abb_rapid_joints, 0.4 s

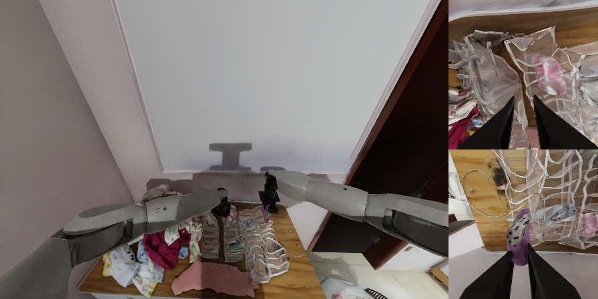R joints -72 -39 90 80 22 43 73, 645 -169 168, -3 0 -100, 8 100 -1, 21. L joints 69 35 -94 -85 132 37 -59, 636 95 113, 22 2 -97, -14 -99 -5, 32. Torso joints -73. Base. Camera 147 65 800, 89 1 -45, 1 -100 -1
T_ROB_R: MoveAbsJ [-72.4,-39.4,90.3,79.8,22.2,42.5,73.2], vmax, fine, tool0;
T_ROB_R: g_MoveTo 21.4;
T_ROB_L: MoveAbsJ [68.6,34.9,-94.3,-85.1,131.8,36.6,-59.4], vmax, fine, tool0;
T_ROB_L: g_MoveTo 32.3;
Set_torso [-72.5];
Set_base [0.0,0.0,0.0];

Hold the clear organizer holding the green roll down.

T_ROB_R: g_MoveTo 15.4;
T_ROB_L: MoveAbsJ [68.4,34.4,-94.4,-84.3,132.0,36.7,-59.3], vmax, fine, tool0;
T_ROB_L: g_MoveTo 32.9;
Set_base [-0.1,0.0,0.0];
